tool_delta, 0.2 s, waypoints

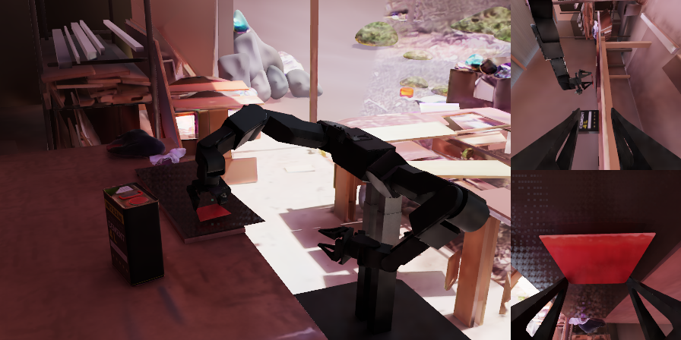R -161 746 1706, -14 96 25, -86 1 -51, 87. L 207 789 1546, -81 -1 59, 0 100 1, 45. Base. Camera 808, 0 34 94, 100 0 0

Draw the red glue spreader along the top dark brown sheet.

R500500500500500500496 L500500500500500500501 B510501498
